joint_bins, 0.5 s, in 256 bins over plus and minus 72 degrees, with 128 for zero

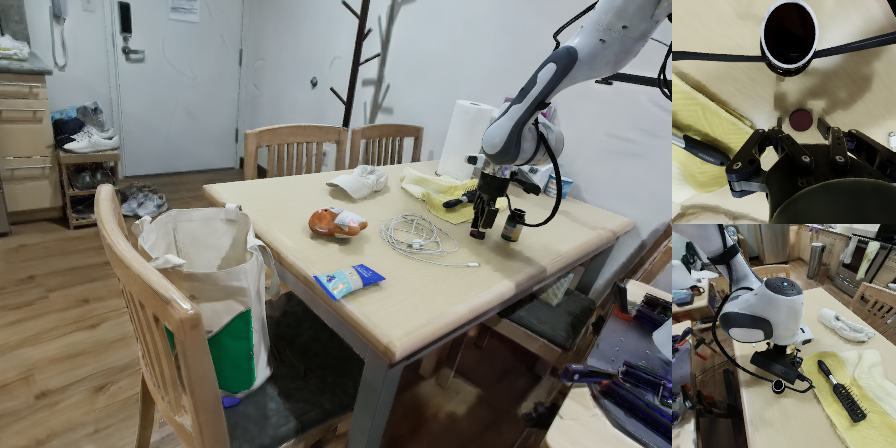R joints -17 30 -5 -130 8 160 -63, 484 -208 14, 0 0 -100, -57 82 -1, 64. Camera 143 820 433, 57 -70 -42, -72 -68 15

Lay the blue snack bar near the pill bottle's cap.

129 123 127 127 127 124 129 187
